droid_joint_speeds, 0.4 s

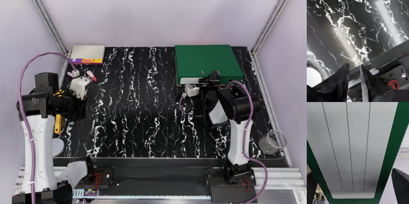R joints 14 123 34 86 15 -90, 463 -267 104, 100 -1 -3, 3 0 100, 86. L joints 7 58 76 -81 21 33, 181 291 257, 48 -29 -83, -50 -87 1, 15. Camera -176 9 949, 51 2 -86, 1 -100 -2

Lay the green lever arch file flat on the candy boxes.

[0.07, -0.50, -0.35, -0.37, 0.09, 0.07, 0.00, 0.00, 0.00, 0.00, 0.00, 0.00, 0.00, 0.81]
